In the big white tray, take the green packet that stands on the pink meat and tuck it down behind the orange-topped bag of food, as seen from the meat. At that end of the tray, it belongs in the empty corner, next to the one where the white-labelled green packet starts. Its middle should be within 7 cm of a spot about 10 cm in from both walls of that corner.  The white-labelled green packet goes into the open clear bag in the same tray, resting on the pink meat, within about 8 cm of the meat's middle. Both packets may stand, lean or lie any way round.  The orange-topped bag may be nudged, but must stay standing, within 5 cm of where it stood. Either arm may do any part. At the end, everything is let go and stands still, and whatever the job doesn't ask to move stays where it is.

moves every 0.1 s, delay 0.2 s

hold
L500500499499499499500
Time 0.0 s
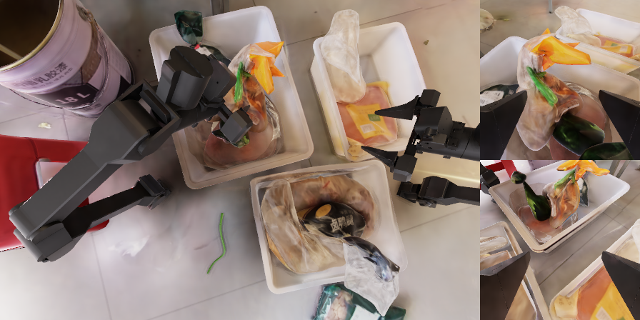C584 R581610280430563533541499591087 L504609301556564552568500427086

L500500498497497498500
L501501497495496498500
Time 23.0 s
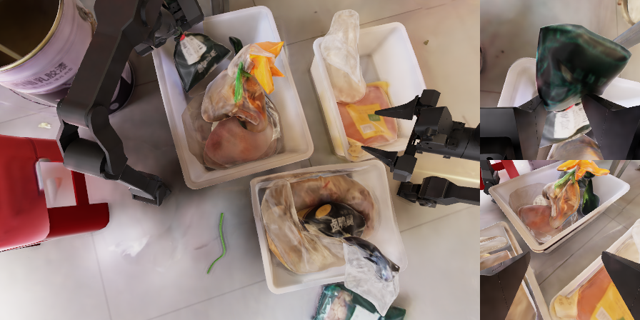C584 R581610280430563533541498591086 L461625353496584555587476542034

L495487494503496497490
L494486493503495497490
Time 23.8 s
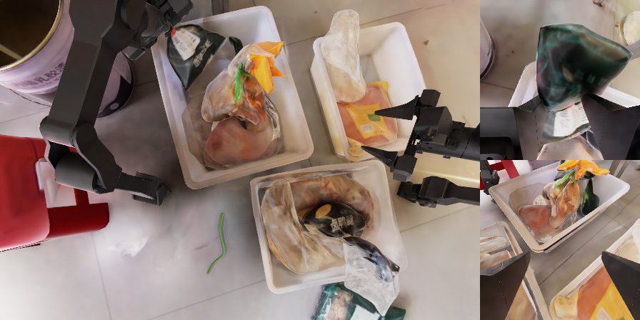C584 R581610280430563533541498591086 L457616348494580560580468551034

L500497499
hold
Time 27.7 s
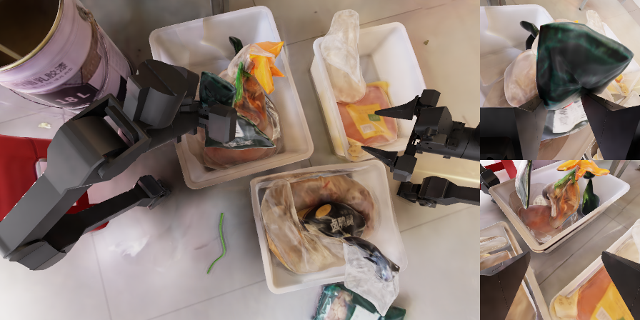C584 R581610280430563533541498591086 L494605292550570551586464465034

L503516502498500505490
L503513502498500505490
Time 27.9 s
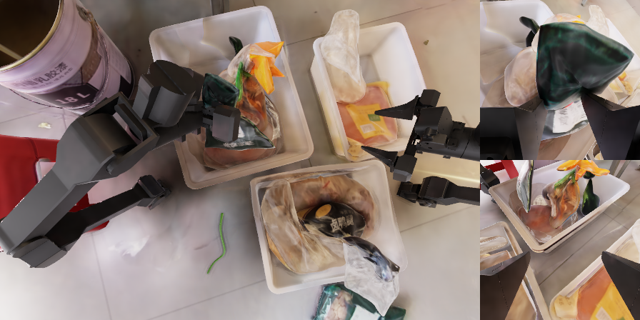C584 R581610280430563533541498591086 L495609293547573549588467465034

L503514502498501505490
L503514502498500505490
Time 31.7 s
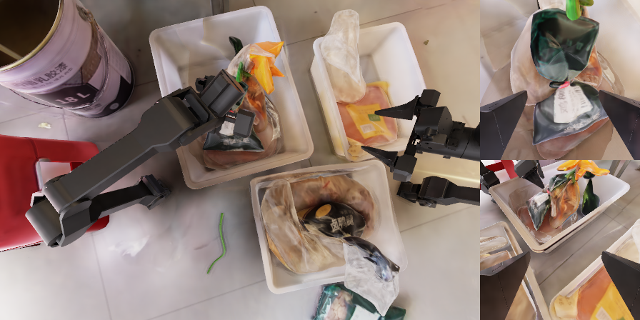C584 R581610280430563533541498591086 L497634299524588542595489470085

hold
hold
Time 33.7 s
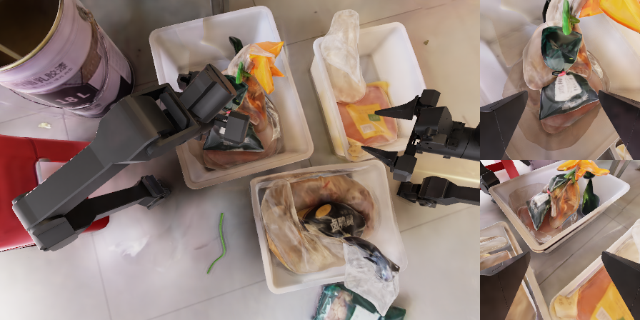C584 R581610280430563533541498591086 L493617291524588542595488470085

hold
hold
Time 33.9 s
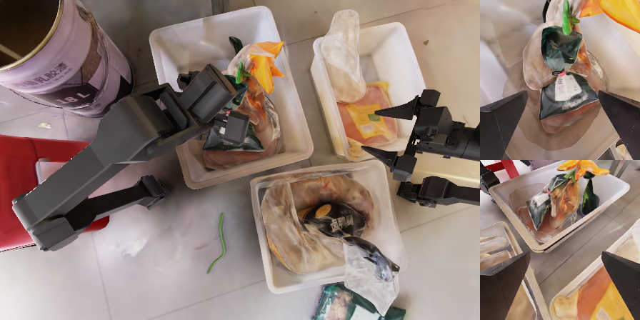C584 R581610280430563533541498591086 L493617291524588542595488470085

hold
hold
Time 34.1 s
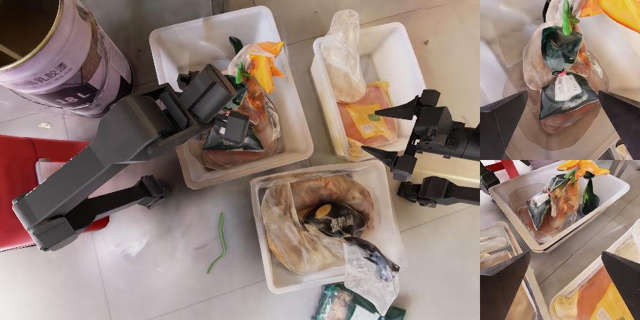C584 R581610280430563533541498591086 L493617291524588542595488470085

hold
hold
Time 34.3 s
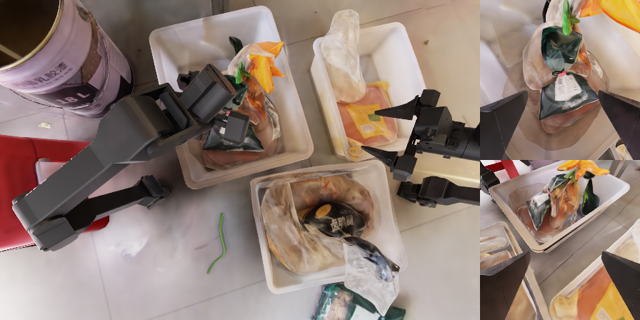C584 R581610280430563533541498591086 L493617291524588542595488470085

done
